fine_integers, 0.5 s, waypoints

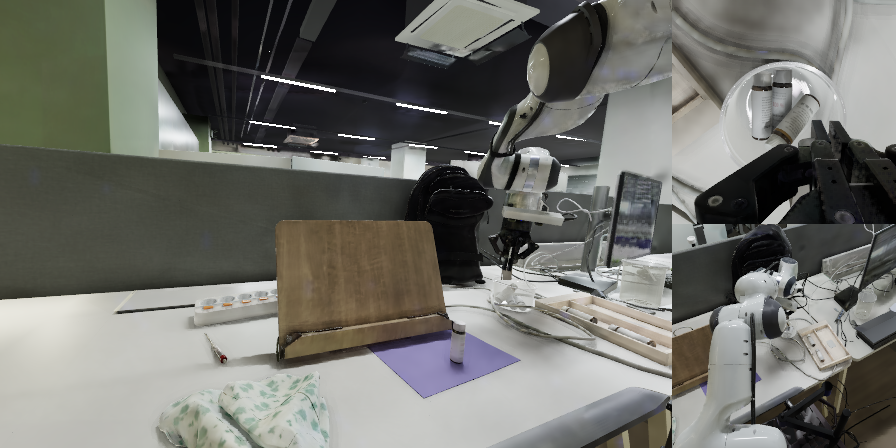R 584 -486 124, 6 8 -100, 69 71 10, 9. Camera 51 311 305, 92 -39 -10, -38 -92 5
58381,-48570,12425,11682,28873,1460,929

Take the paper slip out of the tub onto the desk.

60604,-39576,13220,11475,28778,1140,637
